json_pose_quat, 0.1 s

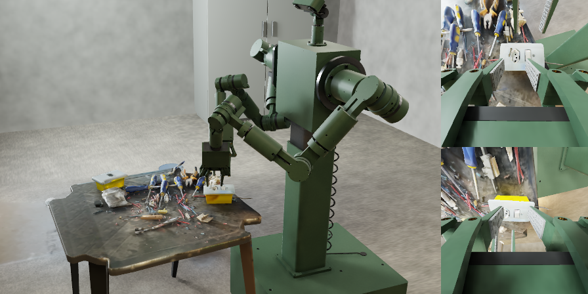R 364 -27 96, 14 43 -89, -96 28 -2, 46. L 418 46 94, -16 -52 -84, -95 30 -1, 41. Camera 992 1674 860, -32 -88 -34, -94 34 0
{"right": {"position": [0.364, -0.027, 0.096], "rotation": [0.193, -0.585, 0.776, 0.132], "gripper": 0.046}, "left": {"position": [0.418, 0.046, 0.094], "rotation": [0.228, 0.565, -0.775, 0.170], "gripper": 0.041}}

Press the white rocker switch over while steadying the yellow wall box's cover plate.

{"right": {"position": [0.364, -0.013, 0.102], "rotation": [0.207, -0.569, 0.781, 0.153], "gripper": 0.048}, "left": {"gripper": 0.042}}
